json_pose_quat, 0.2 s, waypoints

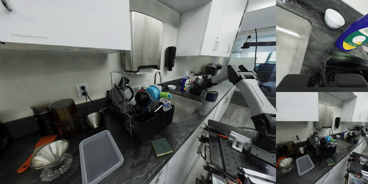R 454 -450 55, 80 -21 -56, 8 -89 45, 9. Camera 126 618 410, 74 -57 -35, -61 -79 -1
{"arm": {"position": [0.454, -0.450, 0.055], "rotation": [0.187, 0.872, 0.139, 0.431], "gripper": 0.009}}

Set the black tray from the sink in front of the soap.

{"arm": {"position": [0.450, -0.448, 0.034], "rotation": [0.180, 0.876, 0.137, 0.425], "gripper": 0.000}}
